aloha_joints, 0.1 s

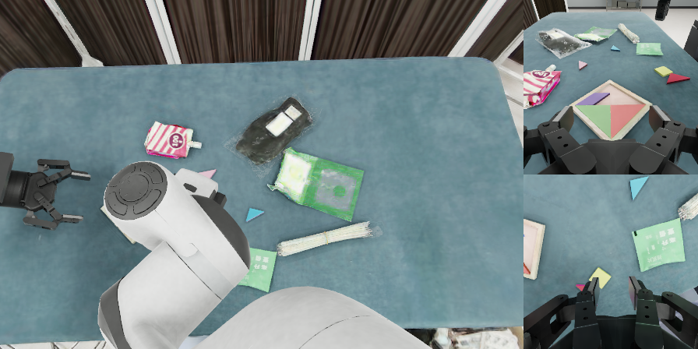R joints 26 10 20 -133 -6 141 25, 355 127 145, 0 -2 -100, -32 -95 2, 34. L joints 79 44 -40 -117 -25 111 95, 449 396 88, 9 -89 -45, -99 -10 0, 85. Camera 241 -13 833, 37 4 -93, 10 -100 0
[1.374, 0.770, -0.700, -2.041, -0.442, 1.944, 1.654, 1.00, 0.462, 0.169, 0.356, -2.315, -0.106, 2.459, 0.438, 0.41]

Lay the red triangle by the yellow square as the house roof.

[1.374, 0.769, -0.700, -2.041, -0.442, 1.944, 1.654, 1.00, 0.501, 0.335, 0.356, -2.183, -0.195, 2.485, 0.395, 0.41]
